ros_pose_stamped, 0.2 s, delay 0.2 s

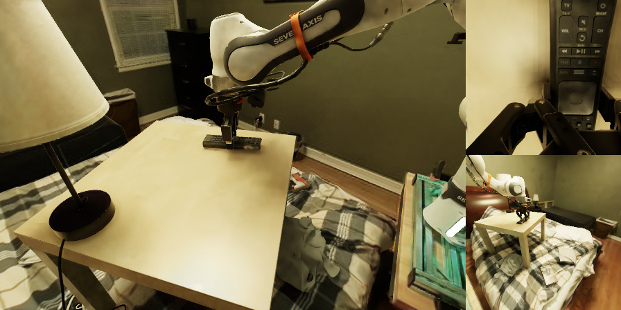R 635 242 444, 0 0 -100, -40 91 0, 50. Camera 267 732 818, 49 -66 -57, -82 -57 -4
pose: {position: {x: 0.6351, y: 0.2416, z: 0.4439}, orientation: {x: -0.207, y: 0.978, z: 0.000, w: 0.001}}
gripper: {position: 0.0498}

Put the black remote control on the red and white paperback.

pose: {position: {x: 0.6287, y: 0.2123, z: 0.4953}, orientation: {x: -0.212, y: 0.977, z: -0.002, w: 0.001}}
gripper: {position: 0.0102}
